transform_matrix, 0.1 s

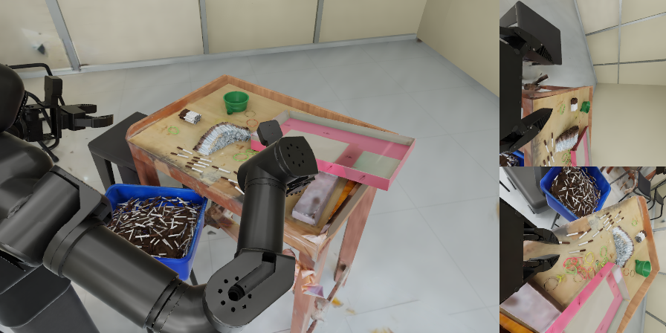R 469 -361 45, 34 46 -82, 81 -59 1, 24. L 473 226 99, 94 -16 -31, -16 -99 3, 94. Camera -141 -671 695, 66 39 -64, 51 -86 0
right matrix: 0.482 0.807 0.341 0.469 0.664 -0.590 0.459 -0.361 0.572 0.005 -0.820 0.045; gripper: 0.024
left matrix: 0.308 -0.155 0.939 0.473 -0.021 -0.988 -0.156 0.226 0.951 0.028 -0.308 0.099; gripper: 0.094

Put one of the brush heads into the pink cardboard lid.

right matrix: 0.477 0.810 0.341 0.465 0.664 -0.586 0.465 -0.349 0.576 0.004 -0.817 0.044; gripper: 0.023
